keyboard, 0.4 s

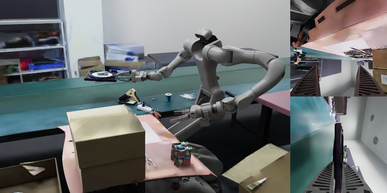R -226 627 2191, -100 2 -1, -2 -100 0, 21. L 175 699 1550, -91 32 26, -27 2 -96, 119. Camera 822, 0 34 94, 100 0 0

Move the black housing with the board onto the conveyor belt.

R> a43 f61 w63 e5 x21
